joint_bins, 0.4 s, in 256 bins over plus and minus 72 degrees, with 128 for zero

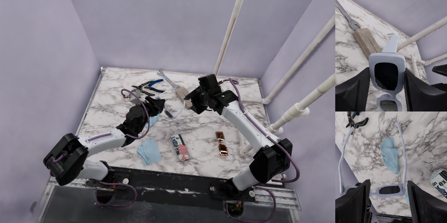R joints 31 90 84 -43 5 74, 352 -65 233, 61 27 -75, -48 -62 -62, 53. L joints -37 75 32 40 -21 -48, 350 84 221, 96 -29 -5, -16 -67 72, 45. Camera -158 10 923, 54 3 -84, 9 -100 2

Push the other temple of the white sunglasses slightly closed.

121 132 114 140 114 122 13 128 128 128 128 128 128 0
